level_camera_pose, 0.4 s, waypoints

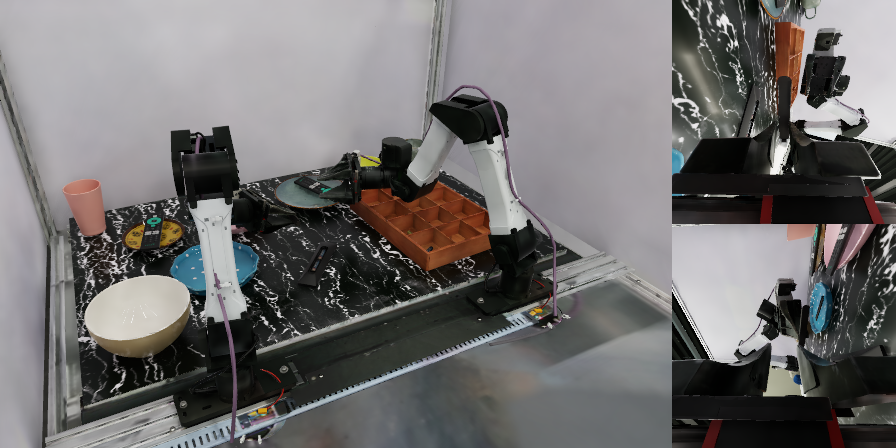R -29 548 1108, -100 0 -9, 0 100 0, 39. L -115 589 1039, 71 30 63, 25 -95 17, 16. Camera 705, 0 51 86, 100 0 0
R493637527400500491500600500039 L471647510571530563525405517016

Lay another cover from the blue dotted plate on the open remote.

R493637527400500491500600500040 L477638513574508566508400503001
